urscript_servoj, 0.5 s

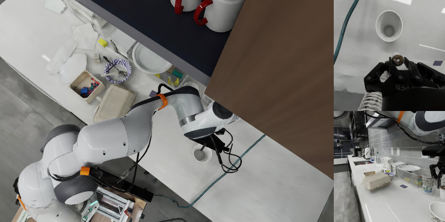R joints -13 28 -31 -94 17 119 -48, 528 -429 147, 2 -1 -100, 3 100 -1, 48. Camera 270 -346 1125, 26 11 -96, 39 -92 0
servoj([-0.2282, 0.4913, -0.5462, -1.6325, 0.2988, 2.0823, -0.8327])
rq_move(116)

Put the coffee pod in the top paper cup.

servoj([-0.2522, 0.2771, -0.6245, -1.8391, 0.1920, 2.0711, -0.9204])
rq_move(144)
